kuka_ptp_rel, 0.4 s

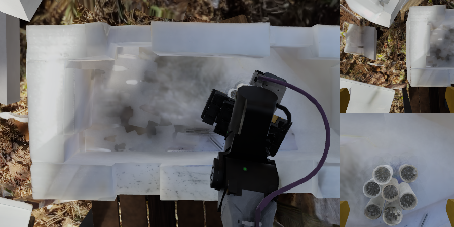R joints -9 108 55 -17 7 13, 372 -228 68, 33 -17 -93, -39 -92 3, 92. L joints 14 77 98 -83 5 12, 275 200 389, 48 2 -88, 1 -100 -1, 93. Camera 442 -113 869, -10 3 -99, 0 -100 -3

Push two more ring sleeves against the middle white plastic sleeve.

R: PTP_REL {A1 -3.89, A2 0.45, A3 0.85, A4 -1.68, A5 -8.08, A6 -18.56}
R: GRIP(92.9)
